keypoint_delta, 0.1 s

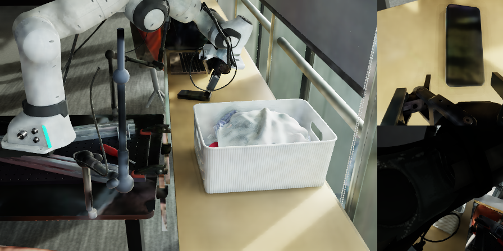R 80 705 1635, -40 91 9, 19 -1 98, 88. Camera 742, 0 47 88, 100 0 0

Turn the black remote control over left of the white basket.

R502501511497498498499502498
